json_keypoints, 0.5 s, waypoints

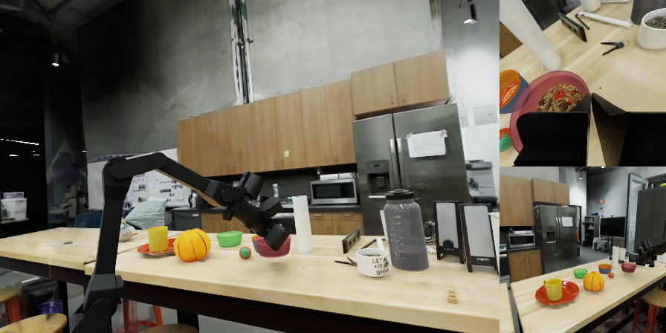R 432 -240 98, 69 -35 -63, -61 -75 -26, 0. Camera -308 -549 285, 88 47 5, 47 -88 -10
{"arm": {"points": [349.1, -197.3, 173.7, 438.6, -232.1, 101.0, 426.3, -247.1, 95.9]}}

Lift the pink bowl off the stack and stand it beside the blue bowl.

{"arm": {"points": [349.1, -196.3, 156.2, 438.2, -231.3, 83.1, 425.9, -246.3, 78.0]}}
